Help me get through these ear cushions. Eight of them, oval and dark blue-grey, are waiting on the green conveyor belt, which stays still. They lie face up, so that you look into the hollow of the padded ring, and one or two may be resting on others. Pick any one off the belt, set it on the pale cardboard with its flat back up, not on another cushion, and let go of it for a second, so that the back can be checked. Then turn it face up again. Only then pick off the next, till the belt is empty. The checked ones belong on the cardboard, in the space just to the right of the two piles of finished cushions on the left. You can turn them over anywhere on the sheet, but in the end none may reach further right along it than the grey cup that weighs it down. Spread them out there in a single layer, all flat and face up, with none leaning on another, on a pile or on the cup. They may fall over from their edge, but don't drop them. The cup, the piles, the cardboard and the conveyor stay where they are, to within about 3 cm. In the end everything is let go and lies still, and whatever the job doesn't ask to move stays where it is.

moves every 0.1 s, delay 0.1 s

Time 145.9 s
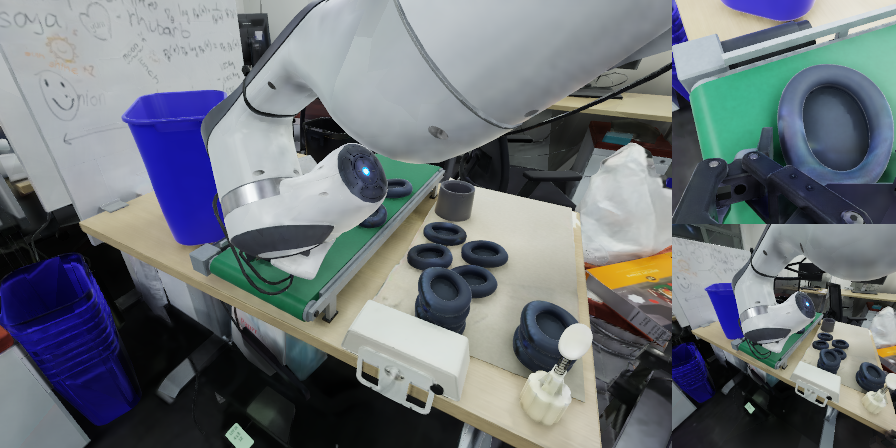C532 R474598381458569559581499559089e554495284

R502501498
R502501498
R501501498
hold
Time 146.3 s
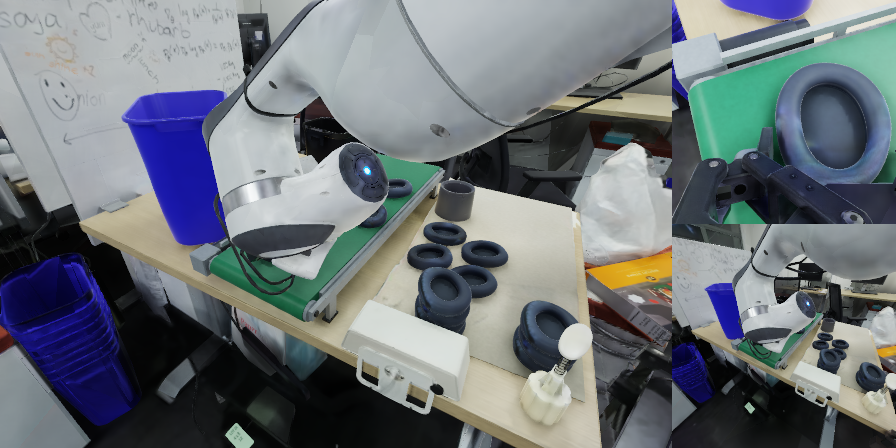C532 R474598381458569559581499559089e554495283

hold
hold
hold
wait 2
R498500500500500501466
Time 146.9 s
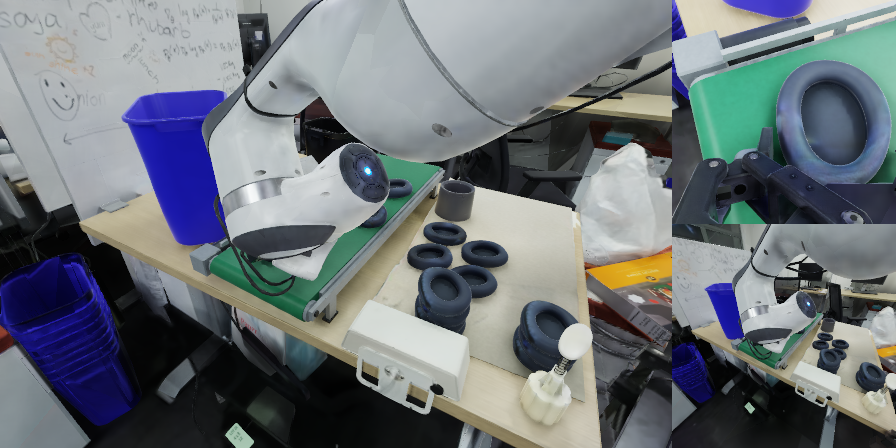C532 R475598381458570558581499559089e554495283

R498500500500500501466
R499500500500500500469
R499501500500500500479
R500494500500500500481
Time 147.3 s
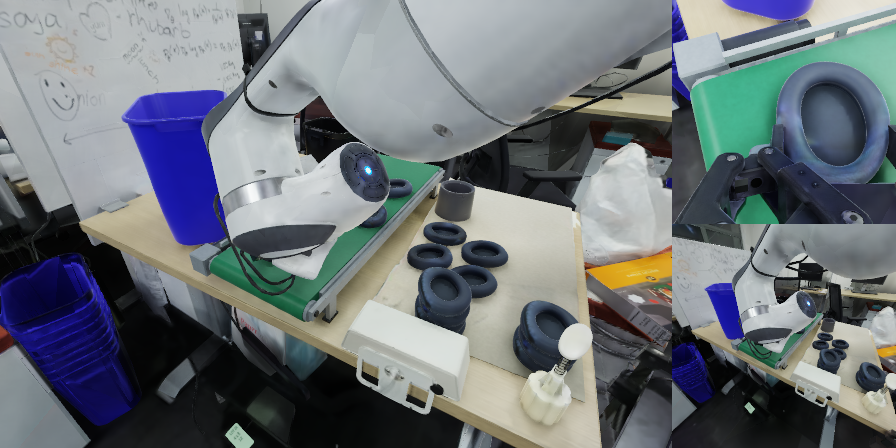C532 R474598381458569559581499559074e554494283

R499486500500500500481
R505475503500497499481
R512466506500494498490
R525470512500487495490
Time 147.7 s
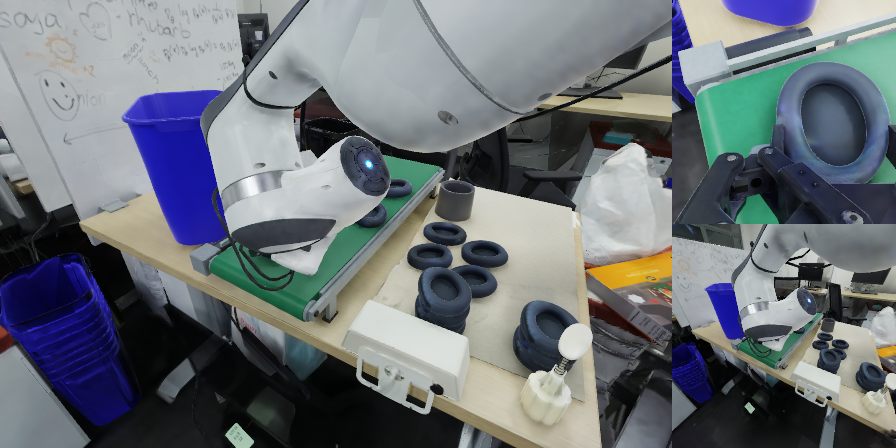C532 R474594381457569559580499560074e556492284

R535476516500481493490
R541484519501477493490
R544488518502476493490
R544490515504475493490
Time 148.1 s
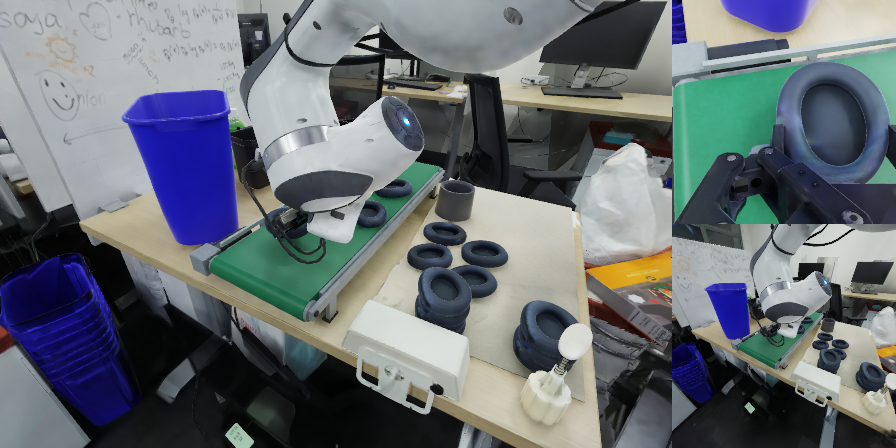C532 R483588388452570553569493572074e562481289

R543491512505475493490
R542490513506475493490
R542489515508475494490
R542488517509476494490
